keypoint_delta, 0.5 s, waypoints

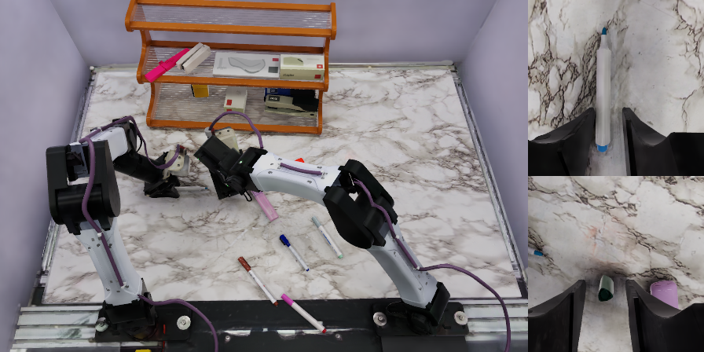R -81 934 494, -21 83 52, 93 0 37, 40. L -223 943 490, 72 70 2, 3 -1 -100, 29. Camera 962, 0 87 49, 100 0 0

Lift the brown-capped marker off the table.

R508457499497499495488501495 L501457494501503509498492529
